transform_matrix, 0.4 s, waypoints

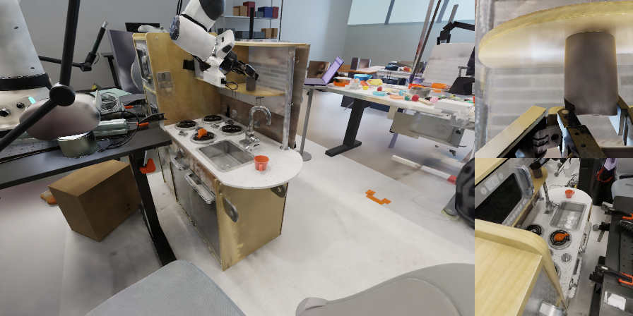R 732 -197 301, 86 -1 -50, 1 100 0, 34. Camera 186 -949 447, 46 74 -49, 85 -53 0
matrix: -0.502 0.008 0.865 0.732 0.001 1.000 -0.009 -0.197 -0.865 -0.004 -0.502 0.301; gripper: 0.034

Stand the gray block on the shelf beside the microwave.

matrix: -0.490 0.001 0.872 0.735 0.004 1.000 0.001 -0.199 -0.872 0.004 -0.490 0.301; gripper: 0.000
